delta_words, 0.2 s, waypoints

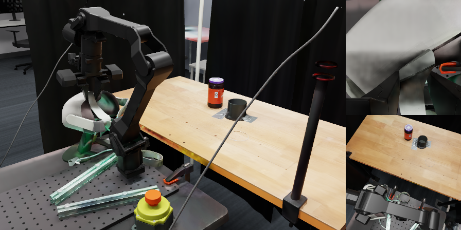R -256 333 908, -16 98 14, 81 5 58, 22. Camera 547, 0 40 92, 100 0 0

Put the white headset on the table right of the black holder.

R left 6 up 13 away 5 tipaway 2 tipleft 2 close 22
